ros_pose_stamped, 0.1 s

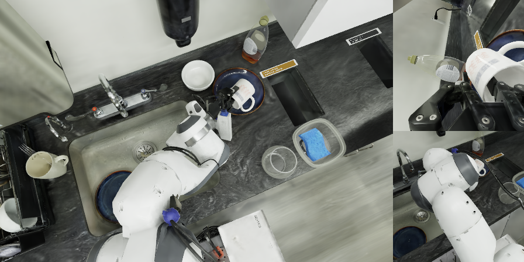R 671 -398 85, 43 -89 -16, -37 -1 -93, 34. Camera 359 -116 884, 26 -10 -96, -36 -93 0
pose: {position: {x: 0.6709, y: -0.3978, z: 0.0846}, orientation: {x: -0.294, y: 0.702, z: -0.648, w: 0.032}}
gripper: {position: 0.0339}

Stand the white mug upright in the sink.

pose: {position: {x: 0.6762, y: -0.3955, z: 0.0851}, orientation: {x: -0.301, y: 0.709, z: -0.637, w: 0.033}}
gripper: {position: 0.0126}
